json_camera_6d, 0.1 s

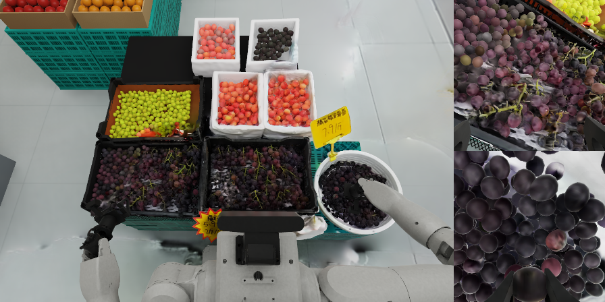R 600 223 1303, 2 39 92, -97 -20 10, 22. L -451 225 1090, 1 -49 87, 86 -43 -26, 89. Camera 1325, -2 -40 -91
{"right": {"position": [0.600, 0.223, 1.303], "rotation": [-0.222, 0.899, -0.378, -0.975, -0.197, 0.105], "gripper": 0.022}, "left": {"position": [-0.451, 0.225, 1.090], "rotation": [-0.504, -0.755, -0.419, 0.864, -0.432, -0.259], "gripper": 0.089}}

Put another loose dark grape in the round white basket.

{"right": {"position": [0.610, 0.248, 1.344], "rotation": [-0.218, 0.896, -0.388, -0.976, -0.191, 0.108], "gripper": 0.020}, "left": {"position": [-0.451, 0.225, 1.089], "rotation": [-0.504, -0.755, -0.419, 0.864, -0.432, -0.259], "gripper": 0.089}}
